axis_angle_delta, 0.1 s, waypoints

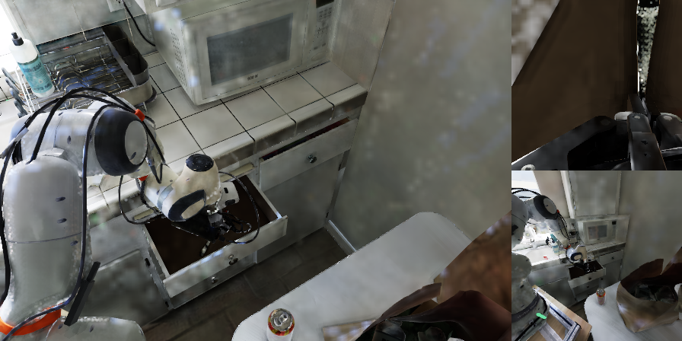R 497 34 -211, -1 -1 -100, 7 100 -1, 5. Camera -29 -332 880, 58 24 -78, 39 -92 0

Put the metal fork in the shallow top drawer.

position: 0.6 -0.2 -0.4; rotation: 0.21 -0.37 0.91 1.2; gripper: 0.0
